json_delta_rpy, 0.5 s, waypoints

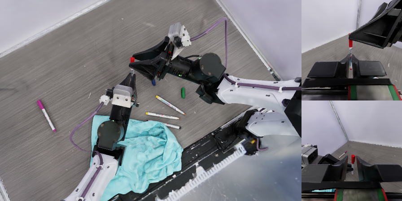R 363 -77 230, 73 65 19, 67 -66 -34, 32. L 346 -46 169, 71 -70 8, -70 -71 1, 9. Camera 157 2 752, 16 -10 -98, -53 -85 0

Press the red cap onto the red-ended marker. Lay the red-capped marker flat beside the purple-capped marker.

{"right": {"position": {"x": -19.9, "y": -25.6, "z": -47.4}, "rotation": {"roll": -4.1, "pitch": 20.0, "yaw": -4.6}}, "left": {"position": {"x": 17.1, "y": 77.0, "z": -23.3}, "rotation": {"roll": 10.8, "pitch": 9.0, "yaw": 9.9}, "grip": 0.00}}
